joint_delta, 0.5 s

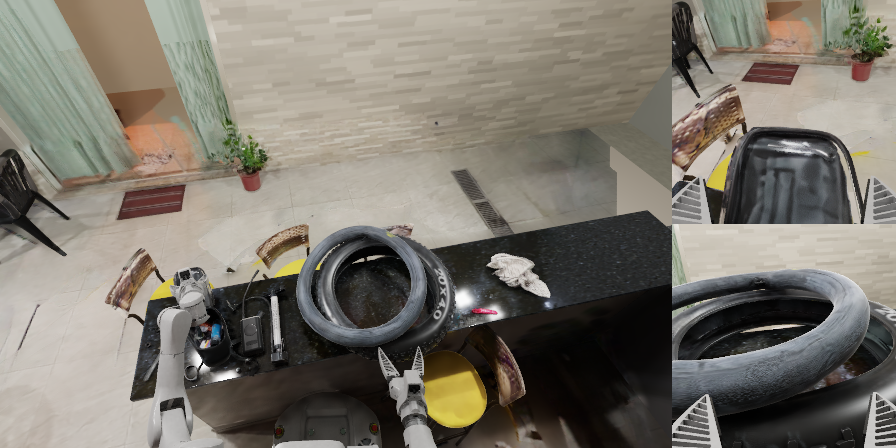R joints -143 5 9 -166 5 -23 7, 359 -264 156, 94 -1 -35, -1 -100 0, 119. L joints 51 35 -8 -104 -72 67 60, 654 521 151, 67 43 -60, 45 -88 -13, 119. Camera -57 -53 1269, 67 -1 -75, -2 -100 -1

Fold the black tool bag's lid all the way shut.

L456499517555504512498500
